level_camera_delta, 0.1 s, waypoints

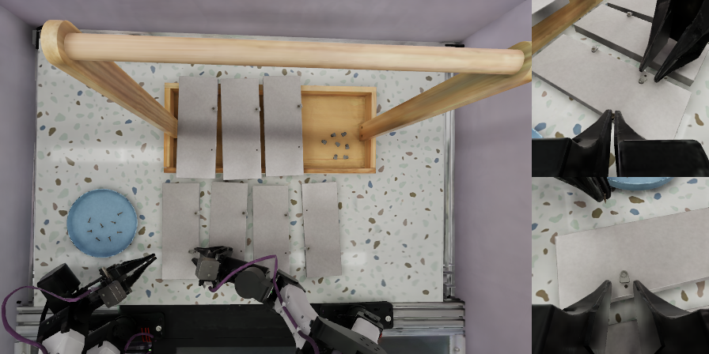R -130 864 -195, -94 26 21, 22 1 97, 22. L -238 832 -196, 83 18 52, 53 -2 -85, 5. Camera 900, 5 100 1, 100 -5 0

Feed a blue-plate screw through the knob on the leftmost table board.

R493504503499499500499 L500500500500500500495
